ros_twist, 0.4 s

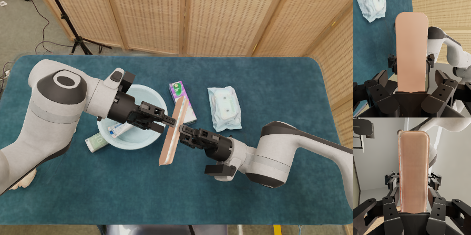R 426 -37 265, 20 88 43, -10 -42 90, 48. L 433 1 284, -21 -88 -42, -8 -41 91, 80. Camera 234 -28 862, 36 0 -93, 4 -100 1

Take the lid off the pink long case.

right_twist: {linear: {x: 0.000, y: -0.001, z: -0.001}, angular: {x: 0.01, y: 0.00, z: -0.01}}
right_gripper: {position: 0.008}
left_twist: {linear: {x: 0.000, y: 0.000, z: -0.001}, angular: {x: 0.00, y: 0.00, z: 0.00}}
left_gripper: {position: 0.080}
